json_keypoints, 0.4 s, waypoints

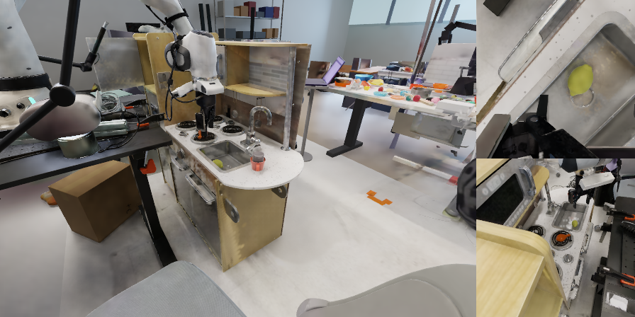R 511 -201 114, 0 9 -100, 71 70 6, 75. Camera 186 -949 447, 46 74 -49, 85 -53 0
{"arm": {"points": [511.0, -211.5, 233.2, 477.0, -234.1, 110.8, 544.1, -167.6, 116.5]}}

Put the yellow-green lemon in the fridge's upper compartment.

{"arm": {"points": [565.0, -193.1, 124.5, 523.7, -233.0, 10.6, 585.0, -172.8, 0.1]}}
